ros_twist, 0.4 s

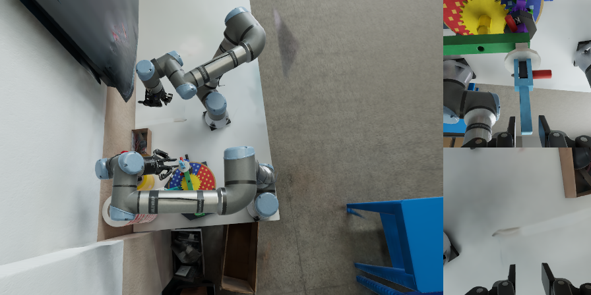R 268 -400 271, 0 1 -100, 86 -51 0, 31. L 322 -36 389, -70 9 -71, -14 -99 2, 27. Camera 219 244 1429, -11 -24 -96, -91 42 0

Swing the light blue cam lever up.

right_twist: {linear: {x: 0.000, y: 0.000, z: 0.000}, angular: {x: 0.00, y: 0.00, z: 0.00}}
right_gripper: {position: 0.031}
left_twist: {linear: {x: -0.001, y: 0.000, z: 0.000}, angular: {x: 0.00, y: 0.00, z: 0.00}}
left_gripper: {position: 0.028}
